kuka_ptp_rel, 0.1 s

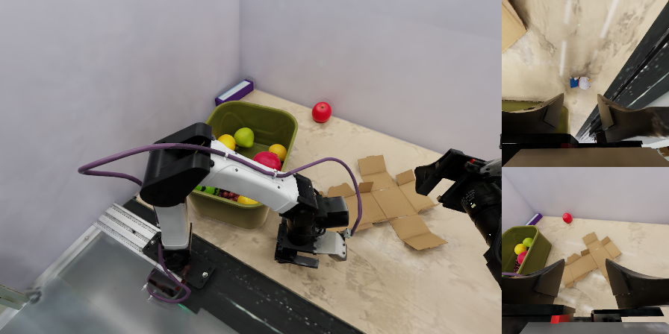R joints 22 62 55 -6 0 11, 349 -161 302, 91 35 -24, 31 -93 -19, 86. L joints -57 97 61 -46 1 16, 158 71 49, 4 -12 -99, -96 -30 0, 65. Camera -133 13 741, 55 31 -78, 50 -87 1

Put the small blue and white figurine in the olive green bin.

L: PTP_REL {A1 0.01, A2 0.29, A3 -0.77, A4 1.13, A5 0.00, A6 -0.04}
L: GRIP(65.1)
